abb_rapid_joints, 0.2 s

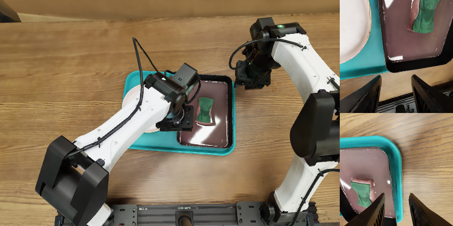R joints 4 120 99 -71 -10 14, 395 -195 96, -4 16 -99, -16 -98 -15, 31. L joints -37 104 79 -62 12 -33, 253 12 115, -9 -21 -97, -9 -97 21, 41. Camera 67 37 788, 33 1 -95, -2 -100 -2
T_ROB_R: MoveAbsJ [4.2,120.0,98.7,-71.2,-9.8,13.7], vmax, fine, tool0;
T_ROB_R: g_MoveTo 31.3;
T_ROB_L: MoveAbsJ [-36.8,103.7,78.7,-61.8,12.1,-33.1], vmax, fine, tool0;
T_ROB_L: g_MoveTo 41.1;

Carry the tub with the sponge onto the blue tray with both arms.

T_ROB_R: MoveAbsJ [3.6,118.3,101.6,-73.5,-11.0,10.5], vmax, fine, tool0;
T_ROB_R: g_MoveTo 31.8;
T_ROB_L: MoveAbsJ [-36.6,102.2,81.0,-64.8,7.9,-32.6], vmax, fine, tool0;
T_ROB_L: g_MoveTo 41.5;
